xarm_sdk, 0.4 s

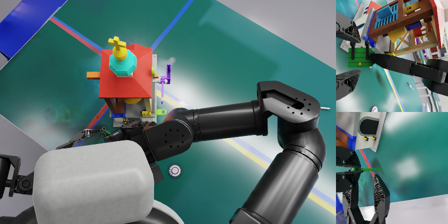R 287 78 136, 21 49 -85, -59 75 29, 5. L 277 105 112, 61 -73 -31, -79 -56 -24, 54. Camera 78 -111 1114, 29 2 -96, 6 -100 0
right.set_servo_cartesian([286.8, 78.1, 135.6, 160.9, 26.4, -150.7])
right.set_gripper_position(45)
left.set_servo_cartesian([276.8, 105.1, 112.1, -142.0, -67.1, -90.2])
left.set_gripper_position(499)

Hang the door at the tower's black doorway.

right.set_servo_cartesian([293.5, 67.5, 117.0, 166.8, 21.6, -159.4])
right.set_gripper_position(0)
left.set_servo_cartesian([256.1, 154.6, 130.8, -143.0, -67.0, -88.7])
